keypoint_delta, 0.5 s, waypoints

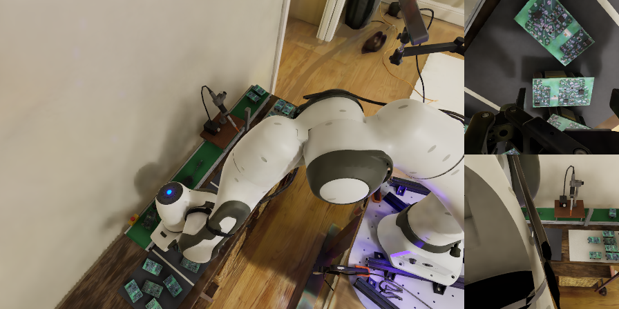R -147 965 203, 3 98 -18, 100 -1 7, 88. Camera 993, 0 86 51, 100 0 0

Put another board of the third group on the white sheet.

R495505501504500500494501501
